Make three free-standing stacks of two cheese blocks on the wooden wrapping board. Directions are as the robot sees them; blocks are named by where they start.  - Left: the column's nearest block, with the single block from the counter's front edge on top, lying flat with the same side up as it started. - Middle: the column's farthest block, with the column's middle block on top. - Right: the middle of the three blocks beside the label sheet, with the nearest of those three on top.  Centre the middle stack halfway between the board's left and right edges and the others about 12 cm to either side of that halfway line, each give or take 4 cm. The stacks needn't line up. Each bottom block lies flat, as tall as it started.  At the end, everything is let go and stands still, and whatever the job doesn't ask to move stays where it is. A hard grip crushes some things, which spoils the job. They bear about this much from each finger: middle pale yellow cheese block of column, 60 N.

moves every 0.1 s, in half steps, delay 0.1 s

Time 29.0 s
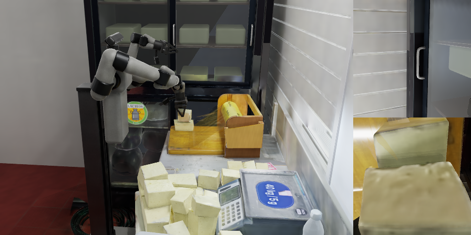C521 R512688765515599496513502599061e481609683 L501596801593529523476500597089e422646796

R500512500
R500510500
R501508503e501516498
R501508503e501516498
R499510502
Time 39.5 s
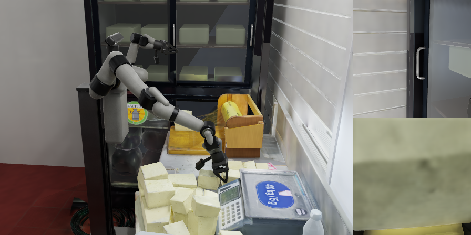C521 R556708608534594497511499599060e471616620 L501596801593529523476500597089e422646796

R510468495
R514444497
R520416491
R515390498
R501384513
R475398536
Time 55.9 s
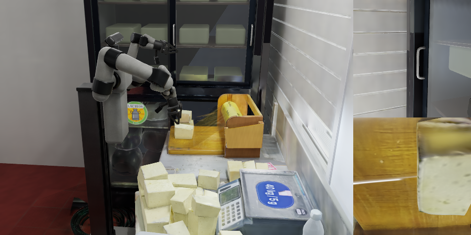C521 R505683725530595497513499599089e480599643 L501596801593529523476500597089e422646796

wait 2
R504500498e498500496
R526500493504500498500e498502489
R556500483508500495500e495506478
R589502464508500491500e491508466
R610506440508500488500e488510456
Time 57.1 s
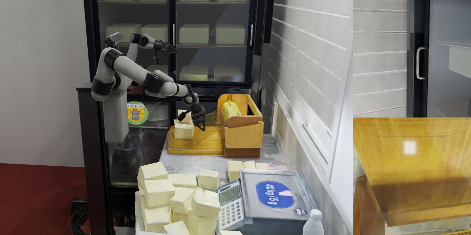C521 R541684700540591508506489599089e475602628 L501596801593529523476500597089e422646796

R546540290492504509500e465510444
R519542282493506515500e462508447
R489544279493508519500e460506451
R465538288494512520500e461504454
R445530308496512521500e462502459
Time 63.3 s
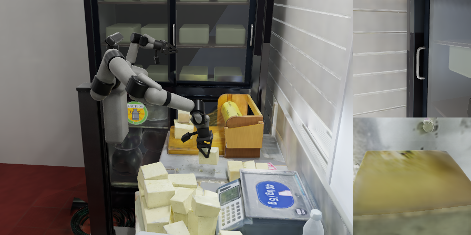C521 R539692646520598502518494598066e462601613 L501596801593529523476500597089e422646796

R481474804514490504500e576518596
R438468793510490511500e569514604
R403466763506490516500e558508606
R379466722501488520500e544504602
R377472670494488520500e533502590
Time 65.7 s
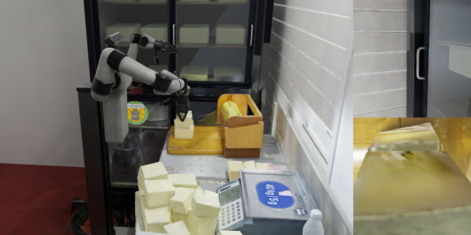C521 R511683735502600507511493599065e483606648 L501596801593529523476500597089e422646796

R501508506
R498506506
R501506506
R501506506
R501506506
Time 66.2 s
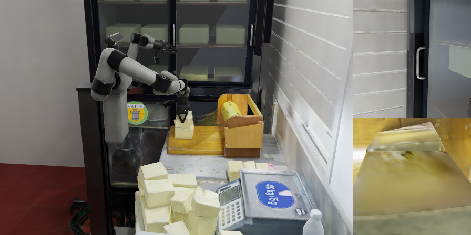C521 R511685735502600507511493599065e483607649 L501596801593529523476500597089e422646796

R500500500500500500500
hold
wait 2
R502502501500500500525
R502502501500500500525
R500500500500500500515
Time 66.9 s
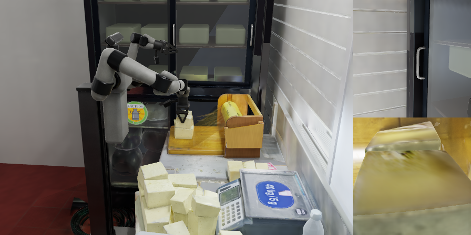C521 R511685735503600507511493599081e483607649 L501596801593529523476500597089e422646796

hold
hold
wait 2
R498478499
R499454497
R500422493
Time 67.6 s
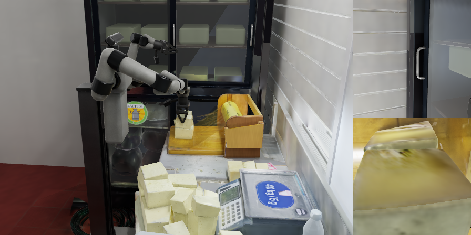C521 R511683736502600507511492599089e483606648 L501596801593529523476500597089e422646796

R505408482
R509408449498510499500
R513418420498520499500
R525430395497528498500
R528434390497530498500
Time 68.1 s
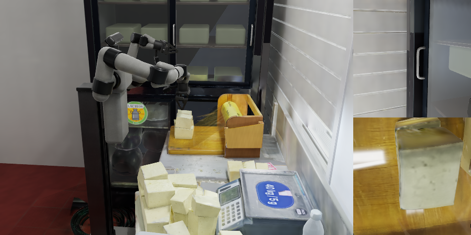C521 R511661726502600508518491598089e478594638 L501596801593529523476500597089e422646796

R523434389496530500500
R522434391497530501500e436438440
R521434393498530499500e432438447
R523432394499530497500
R517442411498524499500
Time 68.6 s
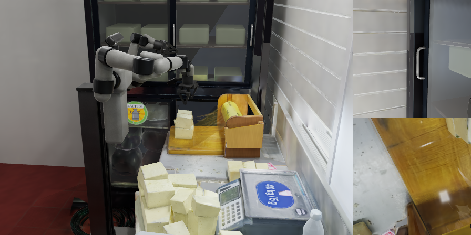C521 R517645700503600506543493590089e465581622 L501596801593529523476500597089e422646796

R515448421498520499500
R505472456500510500500
R500490486
R497500498e495490504
R496500500e497490505
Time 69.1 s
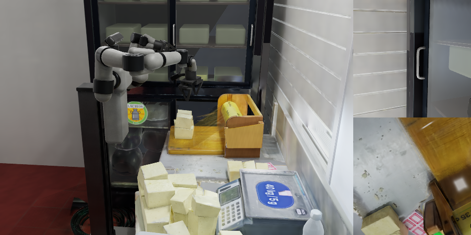C521 R520637687505600506553493585089e456576616 L501596801593529523476500597089e422646796

hold
hold
hold
R508502498e503500502
R526504493501504498500e510506504
R550510485502510497500e517514504
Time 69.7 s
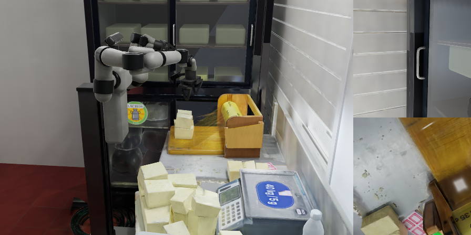C521 R521636687505600506553493585089e457576617 L501596801593529523476500597089e422646796

R570518476503512495500e525524506
R589526464504516493500e532534506
R599536457504518493500e537540509
R603550447506522494500e539546513
R599564438505524496500e539552513
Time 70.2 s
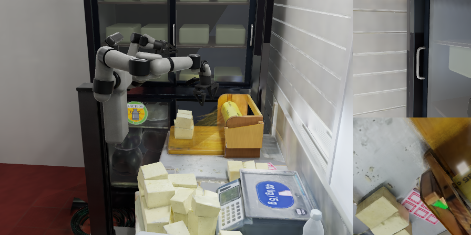C521 R542642677512599508564487576089e464583619 L501596801593529523476500597089e422646796

R590576429503524499500e540556516
R578588426502524501500e538558519
R562598426501524506500e535560520
R546606425500524507500e531560522
R529608428499522509500e525556521
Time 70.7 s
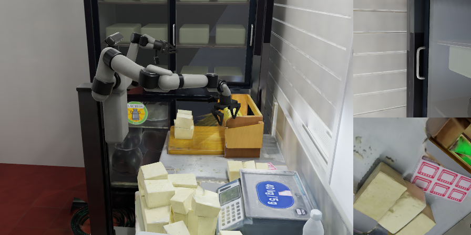C521 R562659659514599506578485560089e472595623 L501596801593529523476500597089e422646796

R509606437498518511500e520552520
R500596448499516509500e517544518
R493582460499514509500e514536516
R491560473500510507500e509528513
R494536487e506518509
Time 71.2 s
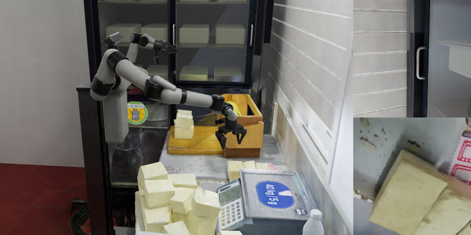C521 R565685641506600503589493544089e477607627 L501596801593529523476500597089e422646796

R499514497e504508505
hold
hold
hold
hold
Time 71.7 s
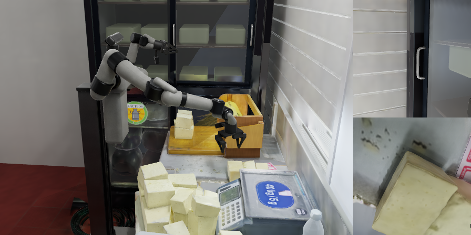C521 R565688640505600503590494543089e477609628 L501596801593529523476500597089e422646796

hold
R497522508
R498542515
R493564522501502498500
R492572523502502497500
R494552513
R496546510
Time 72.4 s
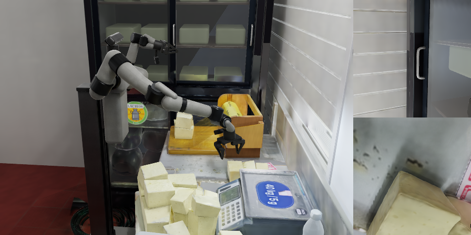C521 R565699644508600505590491543089e478614630 L501596801593529523476500597089e422646796

R502546504
R503542507
R498540511
R494520498
R490506482
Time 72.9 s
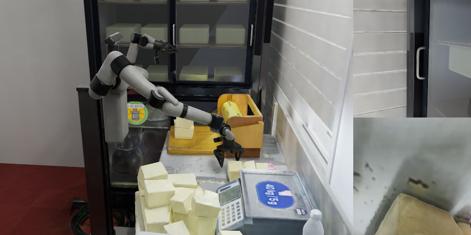C521 R565709644508600504590491543089e480620635 L501596801593529523476500597089e422646796

R485500464
R480498449
R480498447
R480498435
R477500428
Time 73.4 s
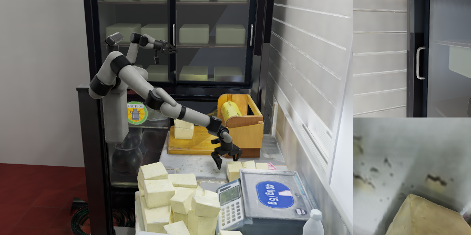C521 R562710640508599507589489545090e478620631 L501596801593529523476500597089e422646796

R476500430
R475502432
R475502432
R473502431
R475502432
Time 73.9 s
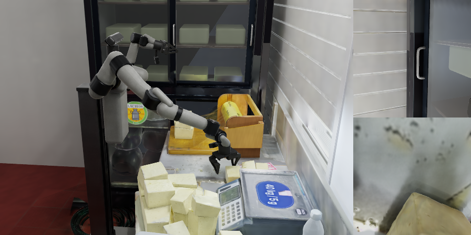C521 R558709628509599507589489545090e475618625 L501596801593529523476500597089e422646796

R477502440
R480502447494504501500
R489492472
R499482497
R516466527498506499500
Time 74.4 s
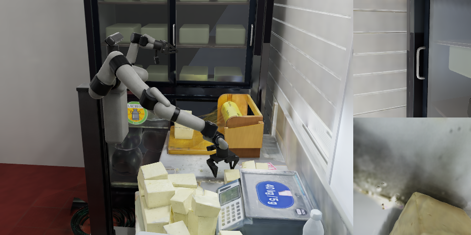C521 R555709621509599505589490544090e473617622 L501596801593529523476500597089e422646796

R531446548500508496500
R547440549504516483500
R555444537505524474500
R549458524506528473500
R543466511505530474500
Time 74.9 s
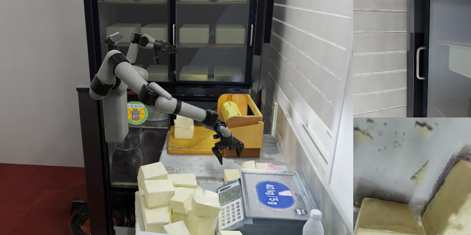C521 R565697633523597507592476531090e472612621 L501596801593529523476500597089e422646796

R541468510505528474500
R545466519506526473500
R544464521506526473500
R542468520506526475500
R524484515504516486500
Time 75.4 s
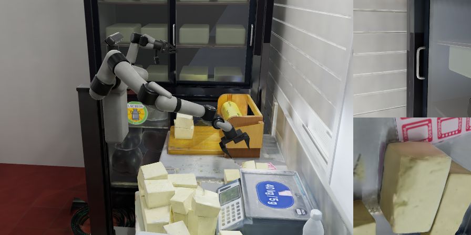C521 R576689634545589503589455508090e471611620 L501596801593529523476500597089e422646796

R507496512502504497500
R498500503
R496502500
hold
hold
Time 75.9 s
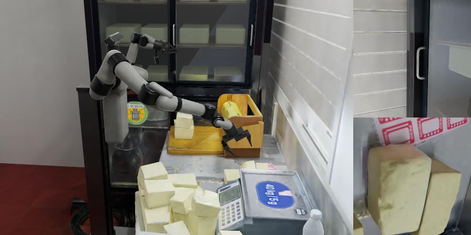C521 R579687636551586501586449503090e472612621 L501596801593529523476500597089e422646796

hold
hold
R504522505501500503500
R510542511500500504500
R511552516500498507500
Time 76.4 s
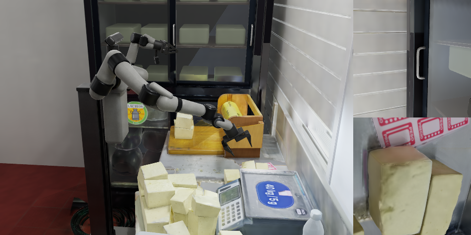C521 R579689636550587501587450501090e473613622 L501596801593529523476500597089e422646796

R508546521501496506500
R509532515501496503500
R508526510
R505522508500498504500
R502512508
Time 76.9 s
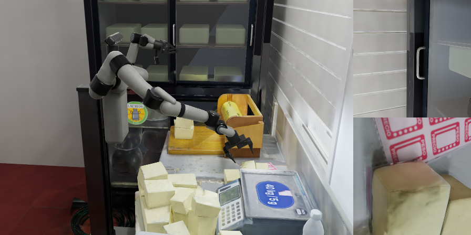C521 R582698639547588501588453502090e477619628 L501596801593529523476500597089e422646796

R503510507
R505510503
R503514502
R502514504
R504512505
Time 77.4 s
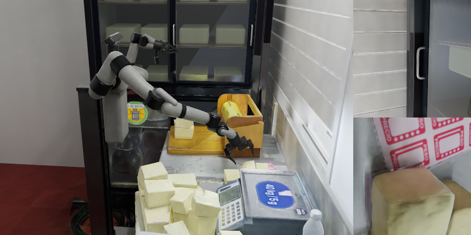C521 R583701640546589501589454502090e478620632 L501596801593529523476500597089e422646796

R504512505
R502508504
R500504504
hold
hold
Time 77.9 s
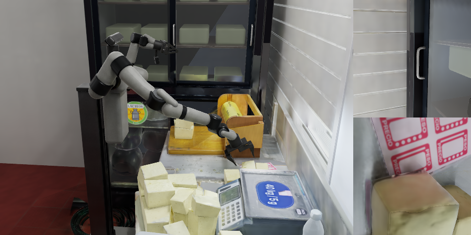C521 R583703640546589502589454502090e479621634 L501596801593529523476500597089e422646796

hold
R504506500500500496500
R507510500500504493500
R510522499
R512526500
R513524506
R510524514
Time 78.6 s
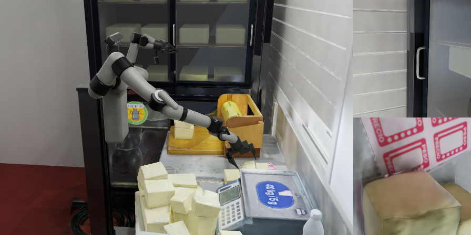C521 R586705638549587500587451500090e481624637 L501596801593529523476500597089e422646796

R496518514
R484514511501496503500
R483504496500498504500
R483502486
R483504486498500503500
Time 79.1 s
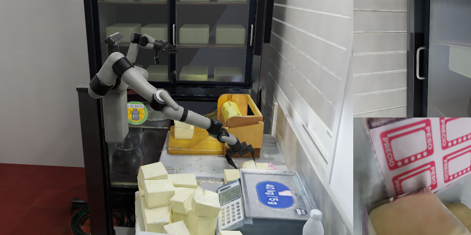C521 R585709643548588503588452502090e482625641 L501596801593529523476500597089e422646796

R483504486
R489504481
R495508471
R497510467
R494512468
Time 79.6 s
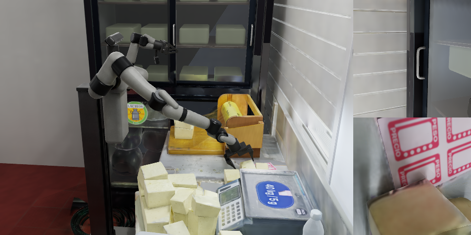C521 R583709640548588503588452503090e481623638 L501596801593529523476500597089e422646796

R495510478
R495510478
R494510487500500504460
R494510498500500504460
R489514498498500506469
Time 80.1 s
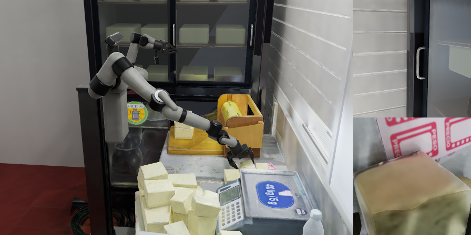C521 R585708634549587502587451502070e481624638 L501596801593529523476500597089e422646796

R485518498498500506479
R485518498498500506479
R486518496498500506479
R484502495
R482486495
